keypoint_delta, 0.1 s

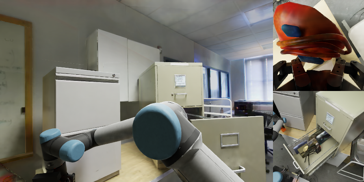R -350 441 611, 4 98 20, -100 6 -5, 56. Camera 539, 0 -3 100, 100 2 0

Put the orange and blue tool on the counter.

R500505499531498500473503497
